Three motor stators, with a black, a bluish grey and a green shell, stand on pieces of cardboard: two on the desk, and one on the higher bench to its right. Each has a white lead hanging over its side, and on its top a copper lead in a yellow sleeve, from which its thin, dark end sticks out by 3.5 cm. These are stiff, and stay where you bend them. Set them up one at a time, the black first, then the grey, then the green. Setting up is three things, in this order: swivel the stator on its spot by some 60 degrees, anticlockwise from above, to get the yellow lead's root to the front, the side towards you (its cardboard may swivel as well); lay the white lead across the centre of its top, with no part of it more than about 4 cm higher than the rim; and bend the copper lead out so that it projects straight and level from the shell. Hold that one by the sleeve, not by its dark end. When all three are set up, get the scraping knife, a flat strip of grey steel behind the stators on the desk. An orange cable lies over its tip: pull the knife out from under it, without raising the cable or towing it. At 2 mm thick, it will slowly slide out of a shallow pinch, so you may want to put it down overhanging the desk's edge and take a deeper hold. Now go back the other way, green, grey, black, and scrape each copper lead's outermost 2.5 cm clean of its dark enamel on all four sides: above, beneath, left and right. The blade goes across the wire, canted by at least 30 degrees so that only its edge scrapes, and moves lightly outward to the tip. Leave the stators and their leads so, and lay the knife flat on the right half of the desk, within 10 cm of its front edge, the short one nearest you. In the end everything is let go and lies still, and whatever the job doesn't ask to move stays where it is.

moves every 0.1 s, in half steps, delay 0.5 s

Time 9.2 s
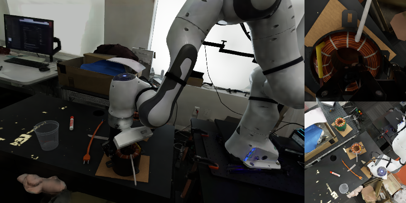C526 R485626367500600500422500438044e560475383

R504442499
R507418499
R520408492503506500478
R531408486504512499478
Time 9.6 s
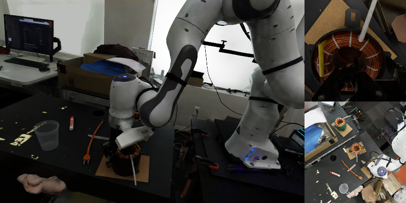C526 R485627367501600500425501434057e560475384

R552422468506520497481
R568436452506528497491
R578448436507534499500
R582456432507538499500
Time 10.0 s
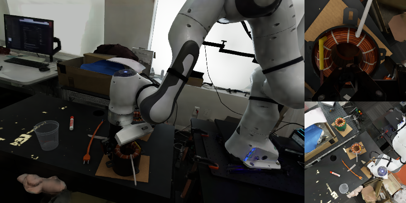C526 R484622367499600499425499434055e562473385

R576460441508536500500
R568464455508534500500
R555466470508528503500
R545470480507524501500
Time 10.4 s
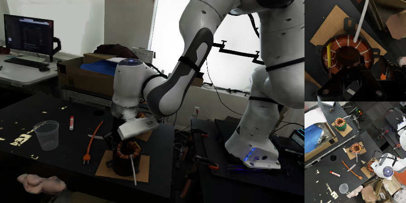C526 R488612362498600501421499439035e569466382

R537474486507522501500
R530476490507520501500
R521480496506514500500
R520480497506512500500
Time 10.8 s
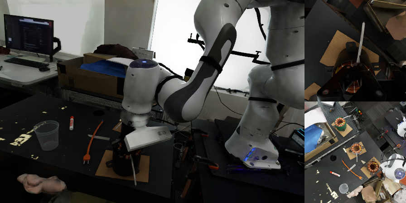C526 R497609351498600503413500451035e575461377

R520480497506512500500
R521480496506514500500
R521480493506514500500
R521480493506512500500
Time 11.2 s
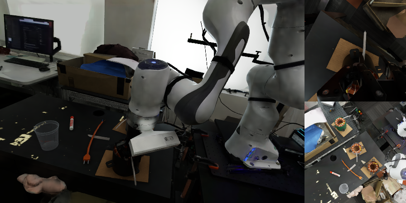C526 R502607348497600505410499457035e579459375

R517480497507510499500
R514482503507508499500
R510482507504508499500
R508484508504508499500
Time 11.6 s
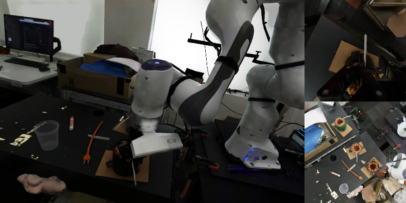C526 R503607346497600505408499460035e580459374

R508484508504508499500
R508486506504508499500
R508486503503506500500
R506490500
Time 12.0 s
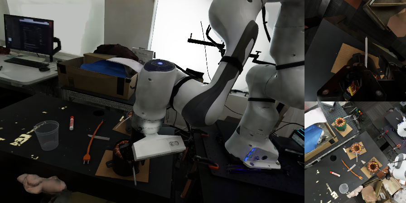C526 R505606345497600506408500462035e581458373

R506494500
hold
hold
hold
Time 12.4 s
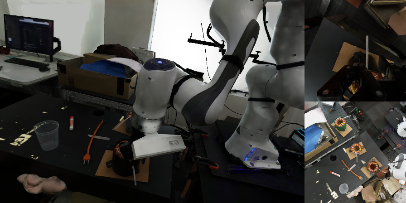C526 R505605346497600507407500464035e582458373

R499504499
R497502497
R497502497
R497502497
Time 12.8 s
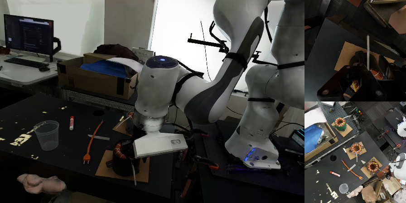C526 R506604346497600508406500465035e584457373

R497502497
R497502497
R497502497
R497502497
R497502497
R497502497
R497502497
R497502497
R497502497
R496514499
R494526497
R492548497
R487566496501498501500
R484576499
R483580500
R483572503
R483564503
